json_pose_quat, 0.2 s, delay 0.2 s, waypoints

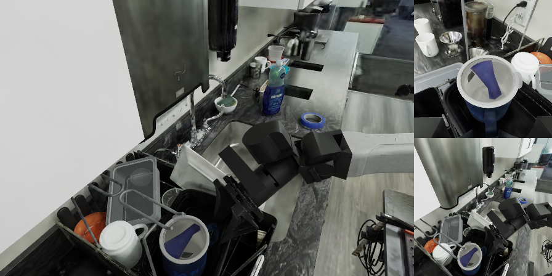R 530 263 345, 49 72 -49, 84 -54 4, 34. Camera 420 497 784, 40 -68 -61, -87 -49 -2
{"arm": {"position": [0.530, 0.263, 0.345], "rotation": [0.226, -0.753, -0.422, -0.451], "gripper": 0.034}}

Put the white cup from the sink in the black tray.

{"arm": {"position": [0.505, 0.202, 0.406], "rotation": [0.190, -0.782, -0.361, -0.470], "gripper": 0.033}}
